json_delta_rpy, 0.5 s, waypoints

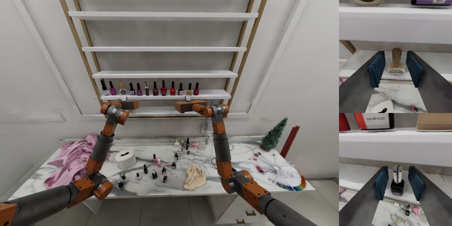R 695 -102 471, 92 20 -34, 21 -98 -1, 34. L 682 254 471, 91 6 -42, 7 -100 1, 34. Base. Camera 56 0 811, 84 -1 -55, -1 -100 0

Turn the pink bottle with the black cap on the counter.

{"right": {"position": {"x": -47.5, "y": -10.7, "z": 30.6}, "rotation": {"roll": -0.3, "pitch": -0.3, "yaw": 0.0}, "grip": 0.39}, "left": {"position": {"x": -49.3, "y": -2.8, "z": 24.8}, "rotation": {"roll": 0.1, "pitch": 0.3, "yaw": 0.1}}, "base": {"forward": -0.1, "left": 0.0, "turn_left": 0.0}}
